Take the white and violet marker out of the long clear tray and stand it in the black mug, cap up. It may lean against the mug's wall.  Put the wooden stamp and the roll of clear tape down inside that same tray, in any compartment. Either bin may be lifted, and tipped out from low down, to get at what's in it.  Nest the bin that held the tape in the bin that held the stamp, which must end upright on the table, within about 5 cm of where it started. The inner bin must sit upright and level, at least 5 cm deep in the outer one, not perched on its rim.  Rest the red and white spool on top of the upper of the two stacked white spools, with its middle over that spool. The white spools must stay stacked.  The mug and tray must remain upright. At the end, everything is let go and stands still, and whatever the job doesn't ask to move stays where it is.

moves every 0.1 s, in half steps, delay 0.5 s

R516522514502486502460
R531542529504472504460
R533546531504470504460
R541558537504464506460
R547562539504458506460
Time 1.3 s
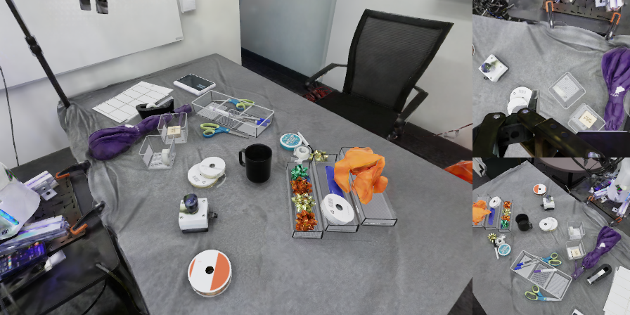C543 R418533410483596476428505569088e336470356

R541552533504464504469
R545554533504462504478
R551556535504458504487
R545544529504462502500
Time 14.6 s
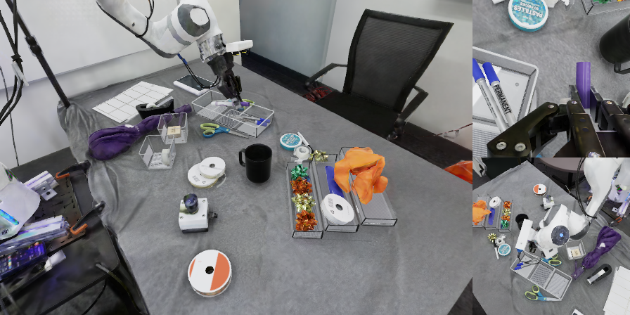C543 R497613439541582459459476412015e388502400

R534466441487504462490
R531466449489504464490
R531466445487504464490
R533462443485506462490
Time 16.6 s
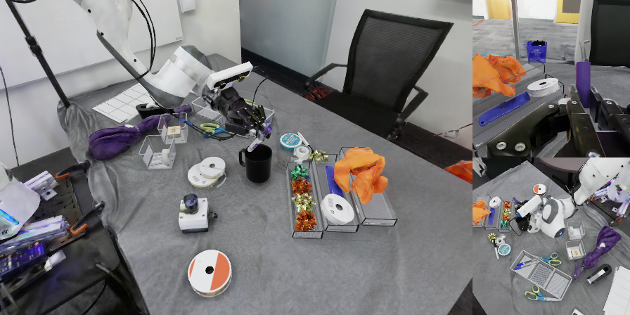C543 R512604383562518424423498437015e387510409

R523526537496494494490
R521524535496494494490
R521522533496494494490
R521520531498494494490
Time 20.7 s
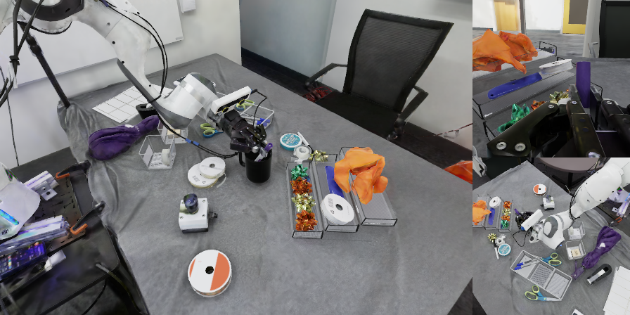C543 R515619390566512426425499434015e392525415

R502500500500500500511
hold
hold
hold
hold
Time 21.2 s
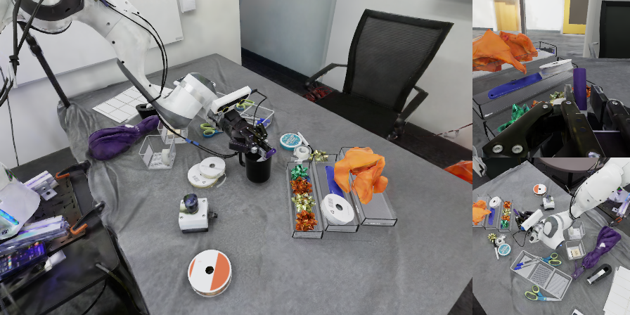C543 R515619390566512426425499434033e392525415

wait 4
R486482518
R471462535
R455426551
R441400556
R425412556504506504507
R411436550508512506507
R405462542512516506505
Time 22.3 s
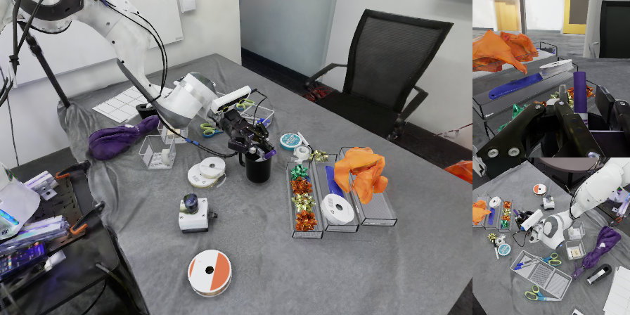C543 R515618391566512426425500433035e390523415

R401490539512518506500
R401510537514520506500
R401522537514522506500
R423520526510518506500
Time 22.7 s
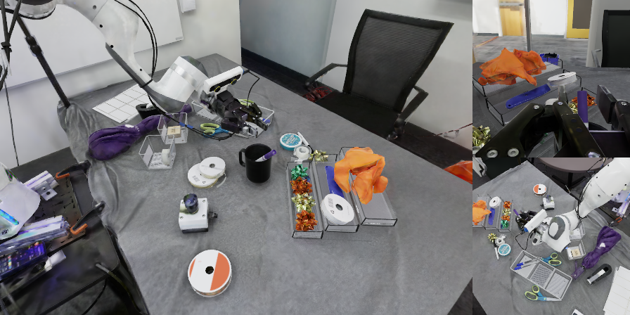C543 R508604402567511426426502433043e384516415

R425518528510518504500
R423520530512520504500
R417522538516522504500
R433516532514518502500
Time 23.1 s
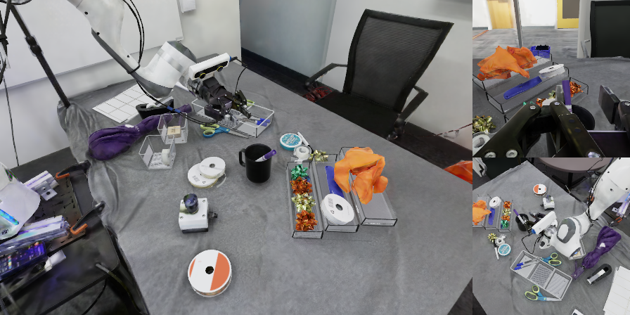C543 R495603410561518423421504439043e379510416

R433516536514518500500
R427518538514520498500
R419524544516522498500
R433520536512520498500
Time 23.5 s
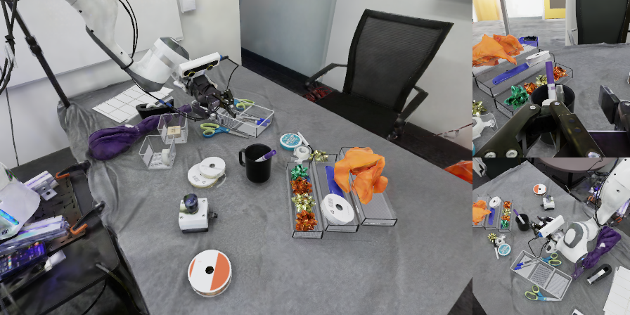C543 R484606415555523419417505445043e377509417

R431520538512520498500
R429522540514522498500
R421526546516524498500
R437522538512520498500
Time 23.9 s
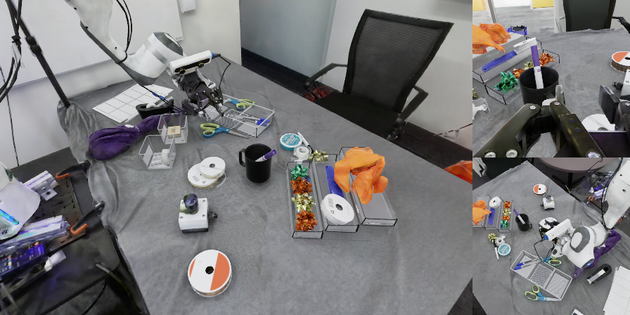C543 R474608421549528418413506451042e374508418

R433522540512520498500
R429526542514522498500
R419530548514524498500
R435524540512520498500
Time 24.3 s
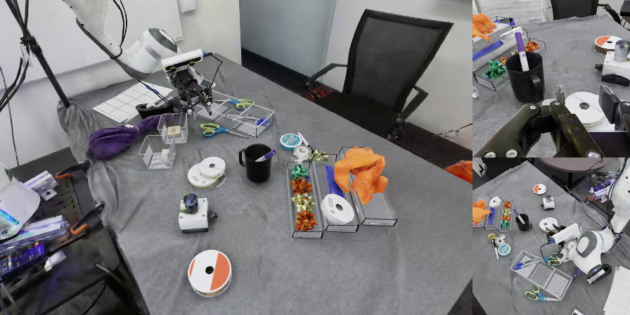C543 R464610427543534416410508457042e372508419

R433526542512520498500
R429530544512522498500
R421532550514524498500
R437528542510520498500
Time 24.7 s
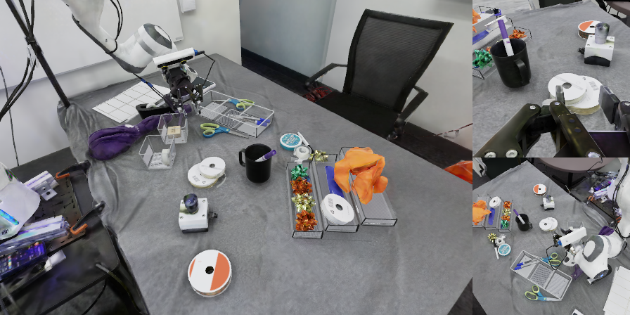C543 R455613433536539416407510464042e371509420

R435530544510520498500
R429534546510522498500
R423536548512524500500
R435532542508522500500
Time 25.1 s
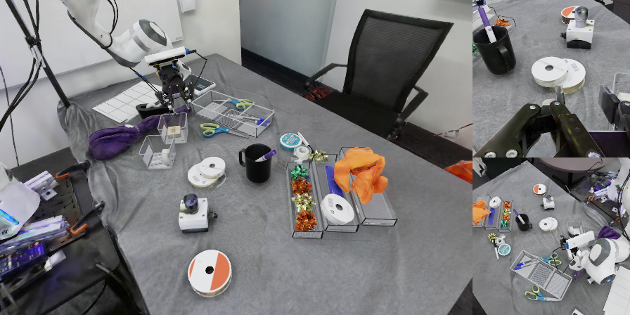C543 R445615439530545416405511472042e369509421

R443530539508520498500
R449530535506518498500
R453530531506518498500
R457528529504516500500
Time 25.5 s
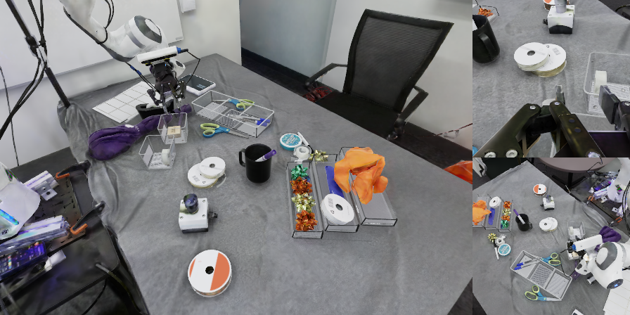C543 R435617445524550417403512479042e368509422

R463524525504516500500
R467522521504514498500
R471522519502514498500
R474522517502514498500
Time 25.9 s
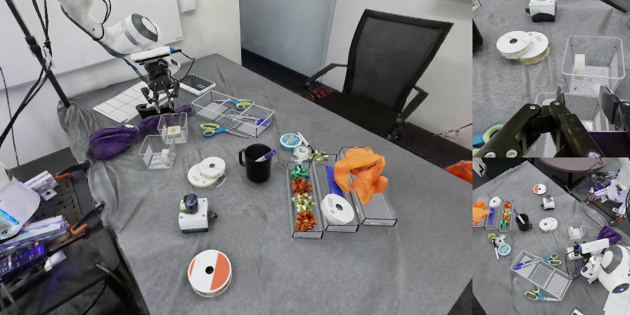C543 R428619450520554418402512484042e367510423

R474522517502512498500
R474522517502512498500
R476520515500512500500
R480520511500510500500
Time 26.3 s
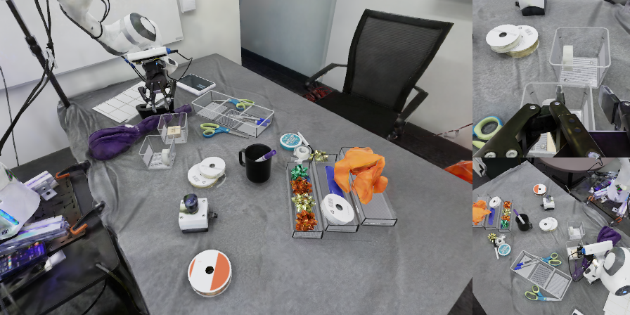C543 R424620452517556419401512488042e367511423

R486518510500510498500
R488518508500510498500
R488518508500510498500
R488518508500510498500
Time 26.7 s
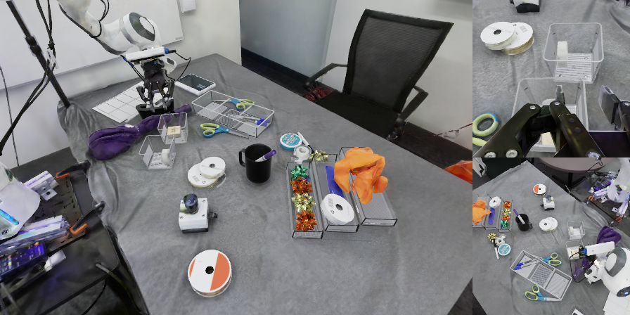C543 R422620454515557419401512490042e366511424

R492516506498506498500
R496510504
R500506502
hold
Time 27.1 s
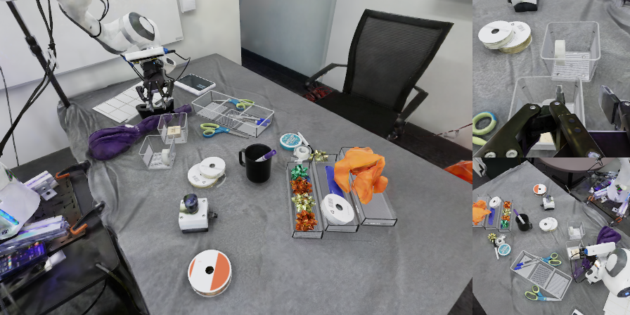C543 R421621454514557419401512491042e366512424

R502496500
R502494498
R500496498
hold
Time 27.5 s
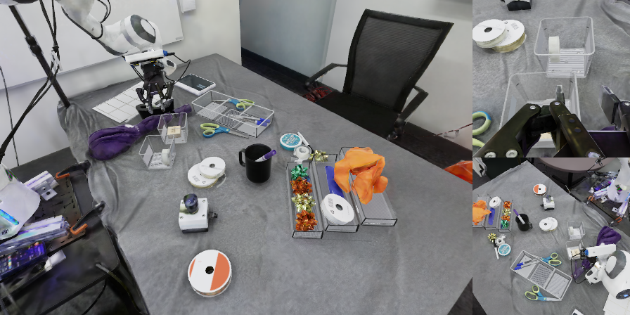C543 R419623455513557418401512493042e366514425

hold
hold
hold
hold
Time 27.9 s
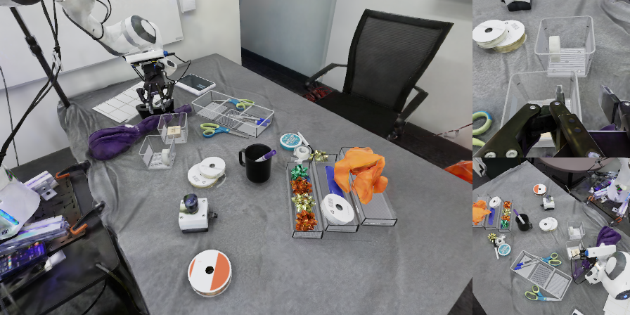C543 R420623455513556418401513494042e366515426

hold
hold
hold
hold
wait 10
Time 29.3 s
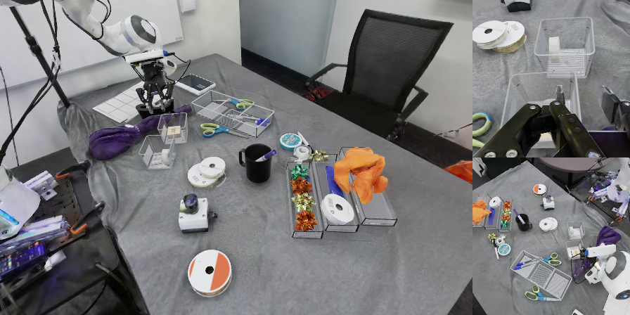C543 R420622455513556418401513494042e366514426

R504516494
R506530488
R508542482
R513550478
R515552478
R515552480
R512548486
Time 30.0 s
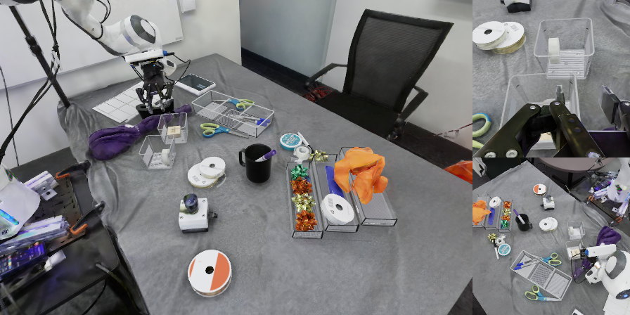C543 R419623454513556418401513493042e366514425

R510546490
R508534496
R510526498
R510518502
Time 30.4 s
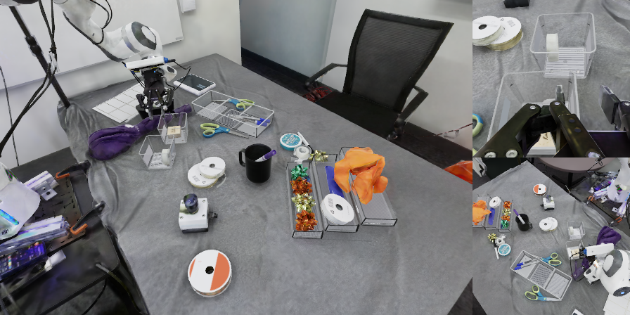C543 R419629451512556418401511493042e367515425

R512514502
R512514504
R512514504
R510512502
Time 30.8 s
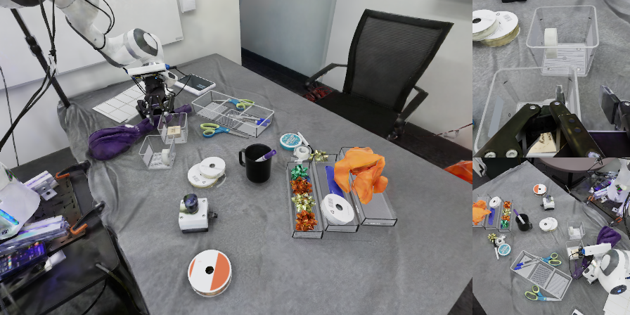C543 R419632449512556418401510492042e367516426

R510510502
R508506504500500498460
R508502506500498498460
R506498506500498500462
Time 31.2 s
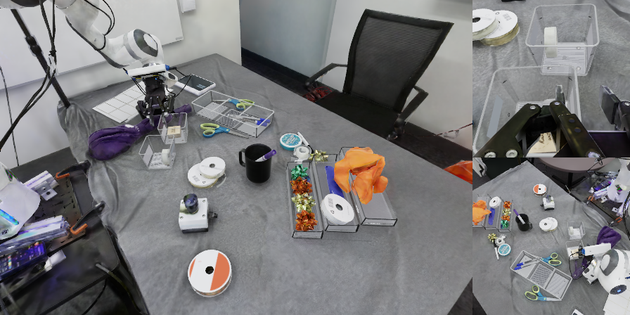C543 R419633449512557418401511493042e368516426

R502498506500498500471
R500498504500500500480
R498498500500500502490
hold
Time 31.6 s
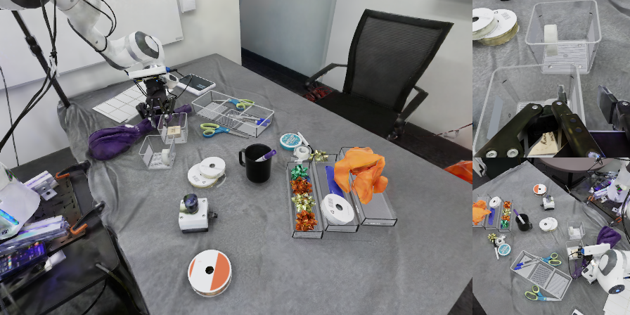C543 R420635449512557419401512494030e368517426

hold
hold
hold
hold
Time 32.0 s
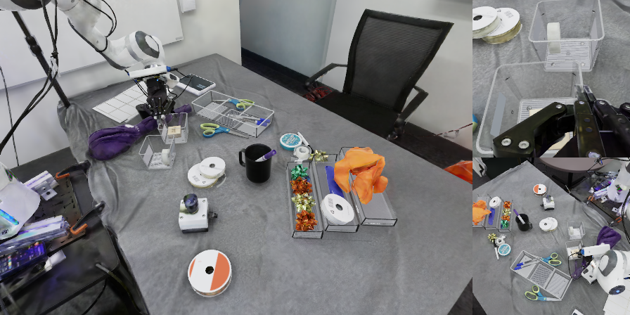C543 R421634450513557419401513493003e368517426

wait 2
R496470496
R494442494
R494414492
R492394492
R490384490
R488382484
R488414482
R488446482
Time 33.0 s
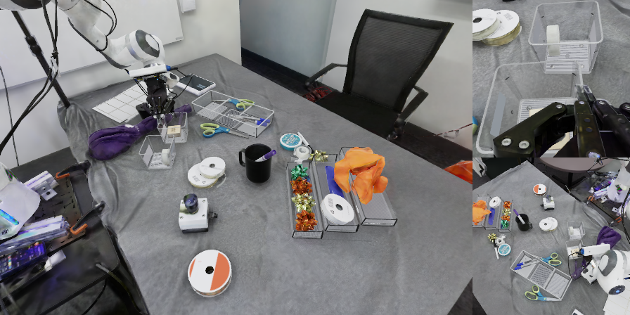C543 R421631450512556418401513494003e368515425

R490472484
R490486484
R494492488
R496492496
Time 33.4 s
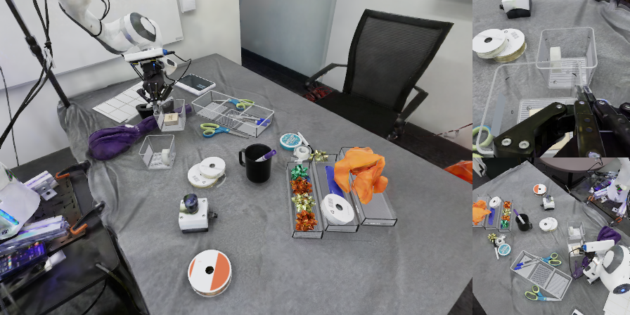C543 R421616450511557419401513495003e367509422

R500494502
R502496506
R504498506
R504502504
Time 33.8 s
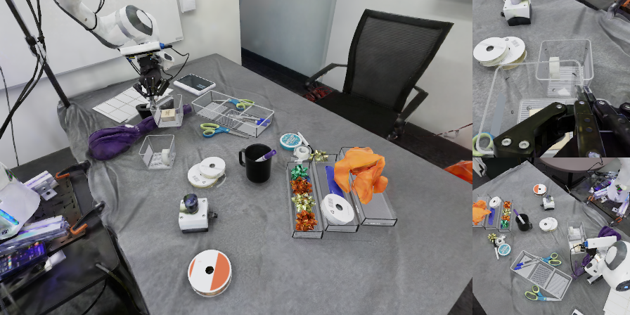C543 R419614448511556418401512494003e366505420

R504504502
R504504500
R504504500
hold
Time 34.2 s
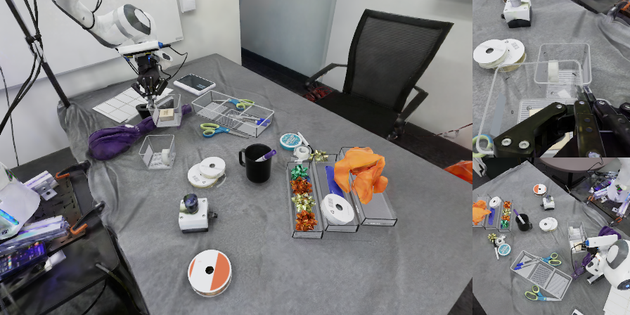C543 R419613448512557418401512493003e365504419

hold
hold
hold
hold
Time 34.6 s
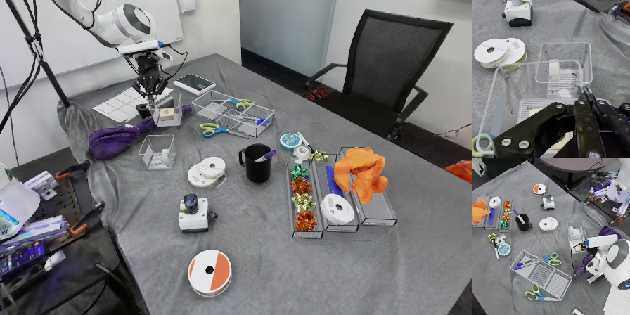C543 R419613448512557419401512493003e365504419

R513500520510490506498
R527498539522480513498
R539494553530474517498
R543486557536472519498
R545480555537470521498
R543480553537470523498
R541482553537470523498
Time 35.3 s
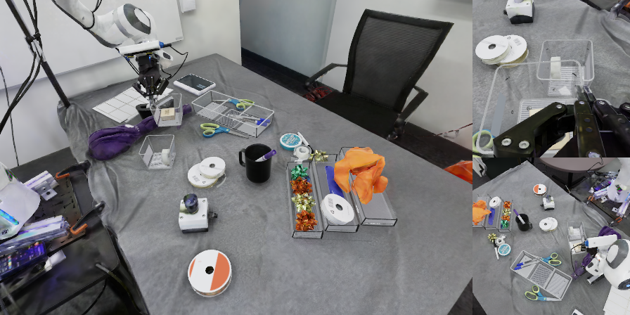C543 R421614451514560422401510489003e365503418

R539484553537468523498
R535488555537468523498
R531488557537470523498
R528490559537470525498
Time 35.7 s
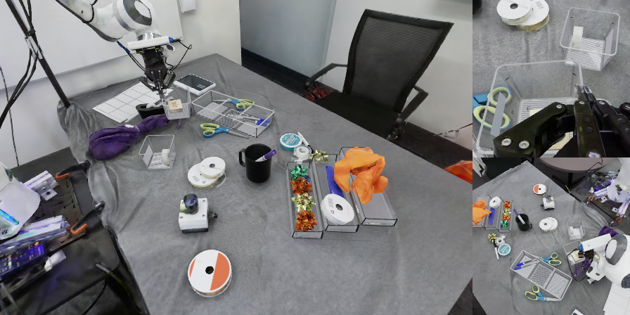C543 R428613461519575437403504475003e366499414

R526490559539472527498
R528488561539472529498
R530488561539472529498
R530486563539472527498
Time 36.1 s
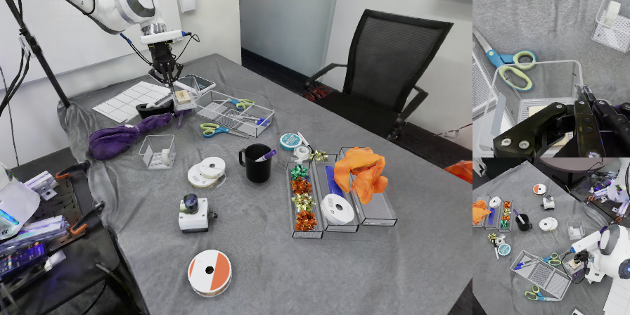C543 R436611470522586455409501458003e369495409

R532486569539470527498
R534488571541472527498
R536490571541474529498
R538506563543478533498
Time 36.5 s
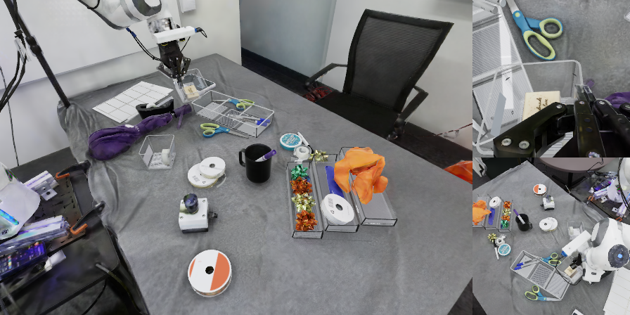C543 R442611478517595474418499443003e373494405

R541520555543482537498
R539538541543490541498
R539550529543494543498
R535556521541500545498
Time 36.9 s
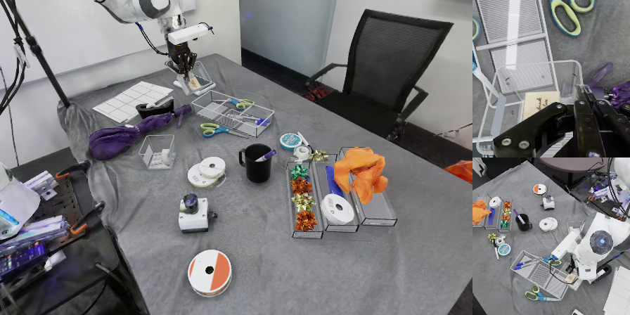C543 R447609486508599494428502431003e379495401

R534558519541502547498
R530554519541502549498
R528550519541502551498
R525544521543502549498
